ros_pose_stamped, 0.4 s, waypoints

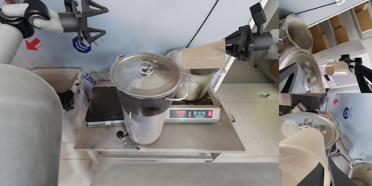R 502 -202 574, 31 90 -29, 94 -26 19, 6. L 577 181 625, 45 -88 -13, -31 -29 90, 87. Base. Camera 65 59 794, 70 0 -71, 0 -100 0
right_pose: {position: {x: 0.5017, y: -0.2025, z: 0.5740}, orientation: {x: -0.603, y: -0.530, z: -0.518, w: 0.295}}
right_gripper: {position: 0.0056}
left_pose: {position: {x: 0.5768, y: 0.1809, z: 0.6248}, orientation: {x: 0.751, y: 0.018, z: 0.286, w: 0.595}}
left_gripper: {position: 0.0869}
base: {forward: 0.0000, left: 0.0000, turn_left: 0.000}

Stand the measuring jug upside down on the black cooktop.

right_pose: {position: {x: 0.5157, y: -0.1683, z: 0.5977}, orientation: {x: -0.571, y: -0.496, z: -0.568, w: 0.326}}
right_gripper: {position: 0.0000}
left_pose: {position: {x: 0.5724, y: 0.1740, z: 0.6285}, orientation: {x: 0.725, y: 0.032, z: 0.265, w: 0.636}}
left_gripper: {position: 0.0876}
base: {forward: 0.0000, left: 0.0000, turn_left: -0.001}
